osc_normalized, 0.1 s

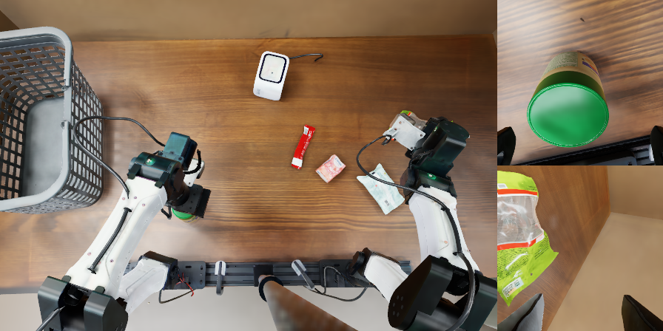R 341 -435 177, 69 -53 -49, 45 -21 87, 56. L 174 194 118, -3 -2 -100, -29 -96 3, 90. Camera 26 33 893, 30 0 -95, -1 -100 0

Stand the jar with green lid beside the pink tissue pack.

[0.000, 0.000, 0.000, 0.000, 0.000, 0.000, -0.07, 0.000, 0.000, 0.000, -0.007, -0.009, 0.002, -0.73]
